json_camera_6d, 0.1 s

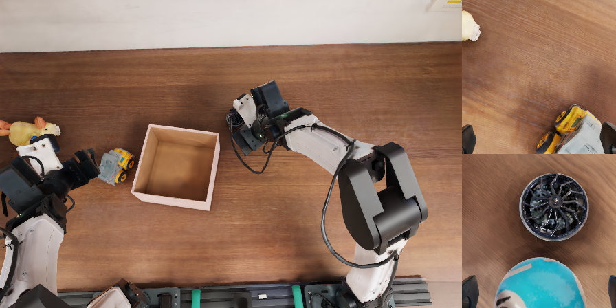R 47 -64 830, -34 -2 94, 73 -64 25, 87. L -373 15 714, -10 -47 88, 92 -37 -10, 87. Camera 788, 0 -37 -93
{"right": {"position": [0.047, -0.064, 0.830], "rotation": [-0.595, -0.768, -0.238, 0.726, -0.640, 0.250], "gripper": 0.087}, "left": {"position": [-0.373, 0.015, 0.714], "rotation": [-0.369, -0.801, -0.471, 0.924, -0.370, -0.095], "gripper": 0.087}}

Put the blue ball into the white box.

{"right": {"position": [0.051, -0.056, 0.838], "rotation": [-0.594, -0.776, -0.210, 0.732, -0.630, 0.258], "gripper": 0.088}, "left": {"position": [-0.447, 0.021, 0.720], "rotation": [-0.692, -0.605, -0.394, 0.653, -0.757, 0.017], "gripper": 0.088}}
